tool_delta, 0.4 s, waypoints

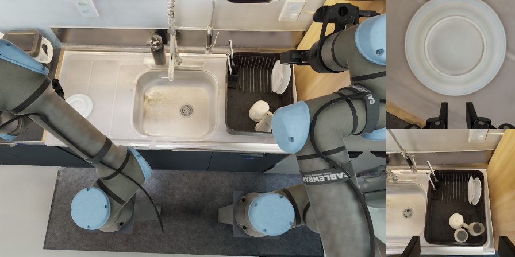R 284 606 385, 0 89 46, 100 1 -3, 88. L -637 1144 472, 0 100 0, 49 0 -87, 24. Camera 1204, -1 95 31, 100 1 0

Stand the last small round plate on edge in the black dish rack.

R500500500 L492500518500495500477
